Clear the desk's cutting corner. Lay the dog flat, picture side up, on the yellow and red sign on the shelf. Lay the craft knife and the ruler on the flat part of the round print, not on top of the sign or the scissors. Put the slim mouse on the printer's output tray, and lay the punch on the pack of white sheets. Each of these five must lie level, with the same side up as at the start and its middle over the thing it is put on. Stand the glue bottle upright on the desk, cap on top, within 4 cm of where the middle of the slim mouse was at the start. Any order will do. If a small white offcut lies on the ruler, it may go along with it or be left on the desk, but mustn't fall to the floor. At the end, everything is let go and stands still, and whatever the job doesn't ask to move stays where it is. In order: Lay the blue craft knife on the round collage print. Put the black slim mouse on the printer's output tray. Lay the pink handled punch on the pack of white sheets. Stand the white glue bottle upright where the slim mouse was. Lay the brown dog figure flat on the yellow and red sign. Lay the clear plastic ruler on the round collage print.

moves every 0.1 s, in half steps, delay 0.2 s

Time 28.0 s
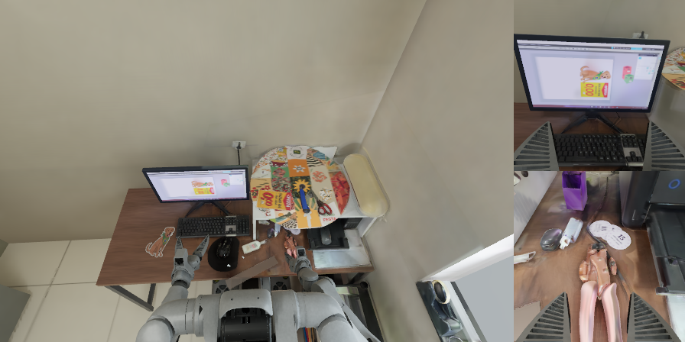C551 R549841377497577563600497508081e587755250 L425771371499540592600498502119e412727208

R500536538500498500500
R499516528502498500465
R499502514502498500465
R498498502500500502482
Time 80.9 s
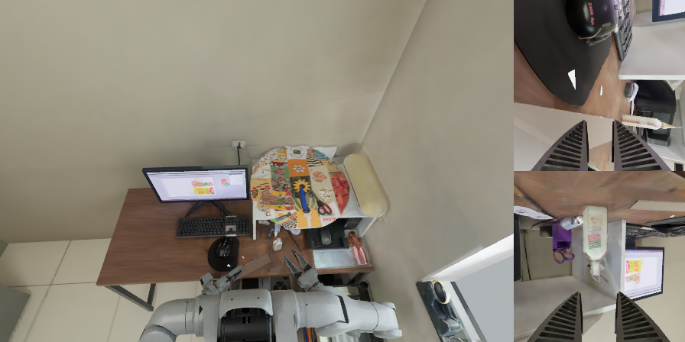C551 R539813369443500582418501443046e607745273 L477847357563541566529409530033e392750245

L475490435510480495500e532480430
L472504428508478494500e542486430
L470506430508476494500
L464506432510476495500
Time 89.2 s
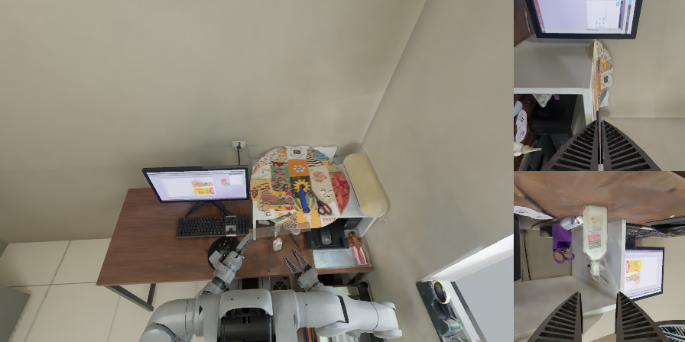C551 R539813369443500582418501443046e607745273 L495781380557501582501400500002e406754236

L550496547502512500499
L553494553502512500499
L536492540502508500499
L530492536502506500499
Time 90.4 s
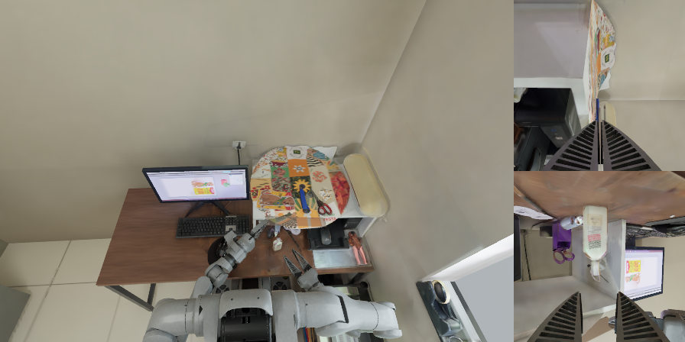C551 R539813369443500582418501443046e607745273 L513782397569501572501400500002e409767261

L506506504
L506508504
L504508506
L502504506
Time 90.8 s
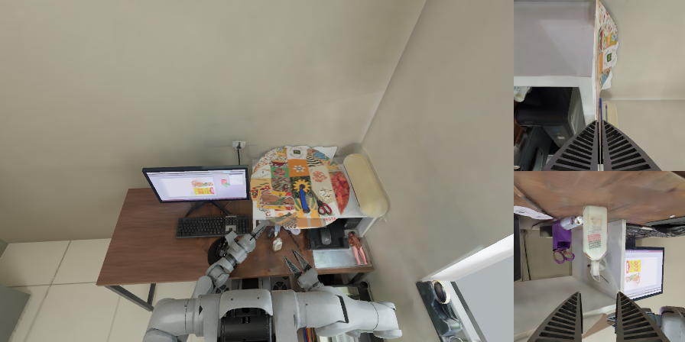C551 R539813369443500582418501443046e607745273 L514785397569501572501400500002e409767262

L502500504500502500529
L502500502500502500529
L502500502500500500520e506502498
hold
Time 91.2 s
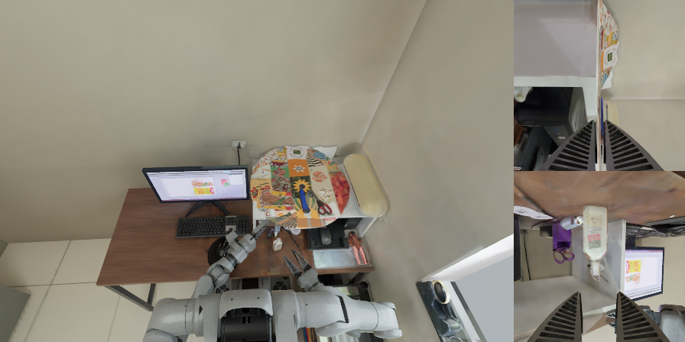C551 R539813369443500582418501443046e607745273 L514785397570500572501400500027e410767263

hold
hold
hold
hold
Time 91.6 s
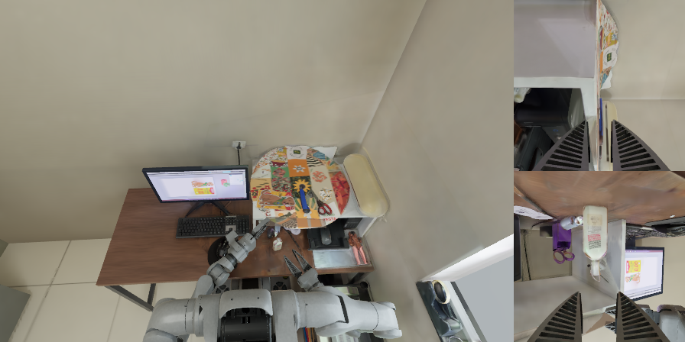C551 R539813369443500582418501443046e607745273 L514785398569500572501400499029e410767262

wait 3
L485500483
L472500468
L466496458
L466494456
L468488456
L474484461
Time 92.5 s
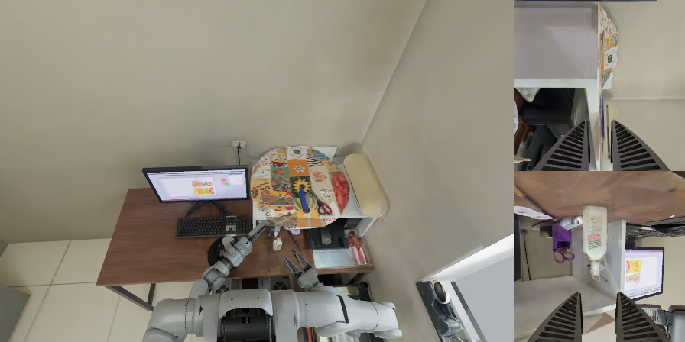C551 R539813369443500582418501443046e607745273 L508785393569501572502400499029e407765257

L480482467
L483484473
L491490483
L493490488
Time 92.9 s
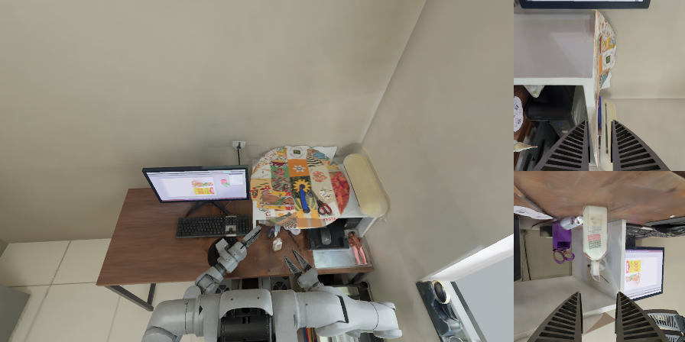C551 R539813369443500582418501443046e607745273 L502783386569501572502400500029e402760250

L493488488
L493488488
L493490488
L495488490
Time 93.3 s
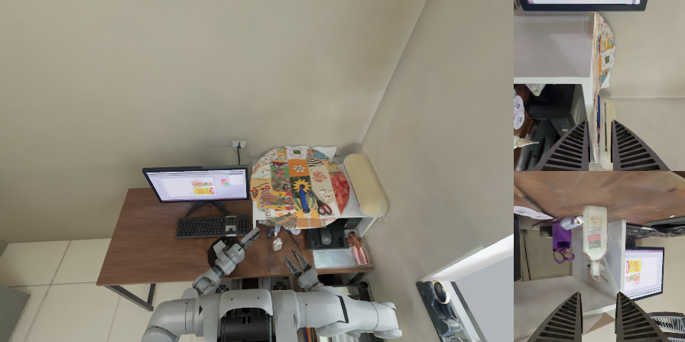C551 R539813369443500582418501443046e607745273 L501782384569501572502400500029e401758248

L495488490
L494490492
L496490492
L498492496
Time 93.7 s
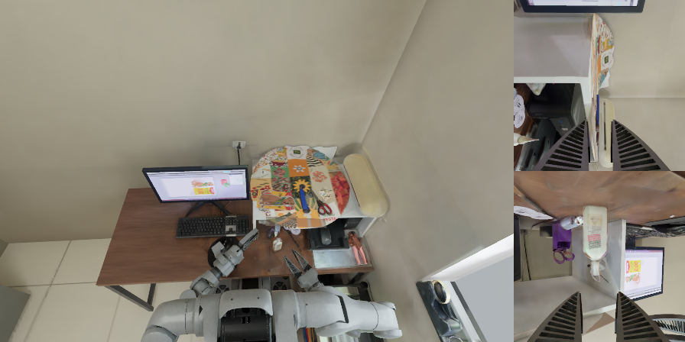C551 R539813369443500582418501443046e607745273 L499781382569501572502400500029e399757246

L500492498
L500492500
L500494500
L500494498
L500494498
L500494500
hold
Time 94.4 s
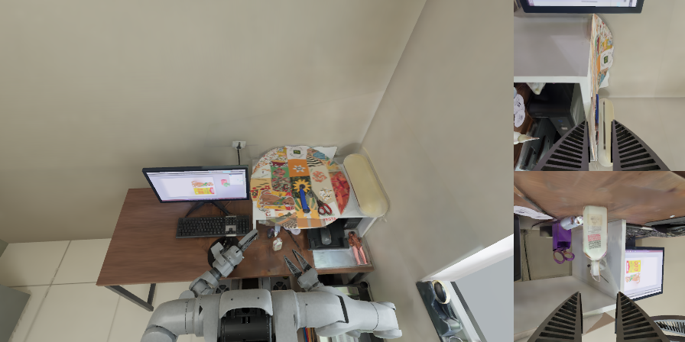C551 R539813369443500582418501443046e607745273 L499781381569501572502400500029e399756246

hold
hold
hold
hold
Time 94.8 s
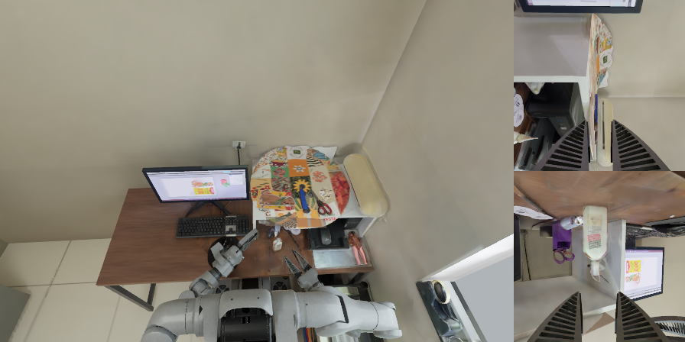C551 R539813369443500582418501443046e607745273 L499780381569501572501400500029e399756246

hold
hold
hold
hold
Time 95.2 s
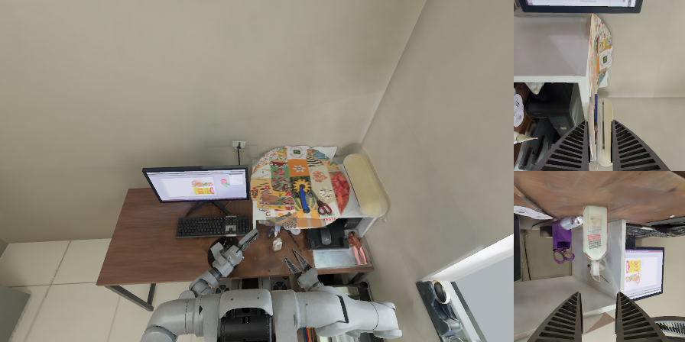C551 R539813369443500582418501443046e607745273 L499780381569501572501400500029e399756246

hold
hold
hold
hold
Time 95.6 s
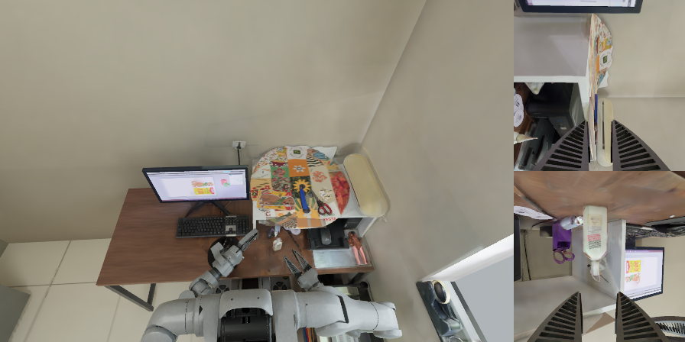C551 R539813369443500582418501443046e607745273 L499780381569501572501400500029e399756246

hold
hold
hold
hold
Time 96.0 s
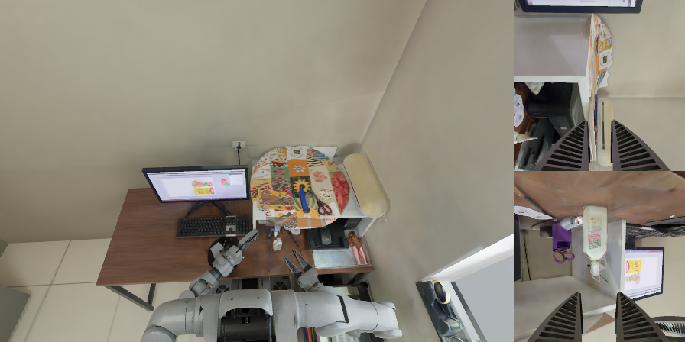C551 R539813369443500582418501443046e607745273 L499780381569501572501400500029e399756246

done
